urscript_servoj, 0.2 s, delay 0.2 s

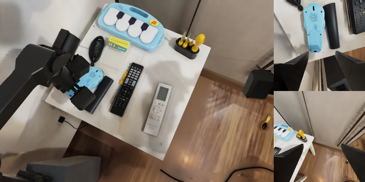R joints -1 69 74 -44 1 0, 352 -318 299, 78 -3 -63, -3 -100 1, 86. L joints -15 104 82 -68 0 24, 323 224 104, 1 0 -100, -63 -77 -1, 60. Camera 154 0 762, 26 2 -96, 8 -100 0
servoj([-0.0154, 1.2075, 1.2994, -0.7668, 0.0109, 0.0047]) # right
rq_move(0) # right
servoj([-0.2603, 1.8093, 1.4357, -1.1844, 0.0012, 0.4227]) # left
rq_move(76) # left

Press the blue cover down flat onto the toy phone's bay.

halt
